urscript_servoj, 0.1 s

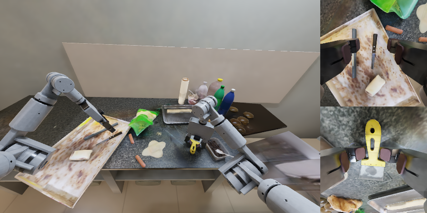R joints 148 -95 52 69 29 -116 66, 564 -289 9, 7 -3 -100, 46 89 1, 23. L joints -136 -70 117 -95 -46 106 10, 642 365 126, 23 -25 -94, -74 -67 -1, 101. Torso joints 347. Base. Camera 61 1 765, 80 -2 -60, 0 -100 4
servoj([2.5759, -1.6533, 0.9122, 1.2080, 0.4977, -2.0185, 1.1470]) # right
rq_move(197) # right
servoj([-2.3687, -1.2249, 2.0491, -1.6553, -0.8059, 1.8531, 0.1683]) # left
rq_move(2) # left
set_torso([0.347])
set_base([0.000, 0.000, 0.0000])

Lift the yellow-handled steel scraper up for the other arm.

servoj([2.5747, -1.6534, 0.9087, 1.1993, 0.4968, -2.0190, 1.1460]) # right
rq_move(195) # right
rq_move(4) # left
set_base([0.000, 0.000, 0.0001])
